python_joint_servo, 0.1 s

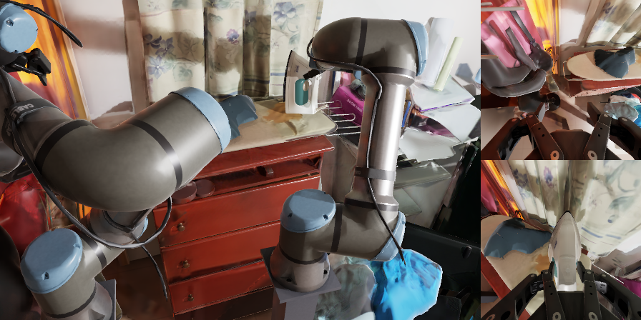R joints -117 -128 -80 -38 132 -55, 721 -578 182, 59 46 -66, 61 -79 -1, 51. L joints -47 -54 -110 -87 71 41, 376 322 409, 46 -3 -89, -2 -100 3, 87. Camera -558 28 817, 77 -20 -61, -25 -97 0
right.servo_j([-2.034, -2.228, -1.390, -0.670, 2.302, -0.958])
right.gripper.move(0.051)
left.servo_j([-0.815, -0.946, -1.922, -1.510, 1.247, 0.709])
left.gripper.move(0.087)

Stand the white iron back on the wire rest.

right.servo_j([-2.095, -2.250, -1.456, -0.523, 2.440, -0.959])
right.gripper.move(0.011)
left.gripper.move(0.088)
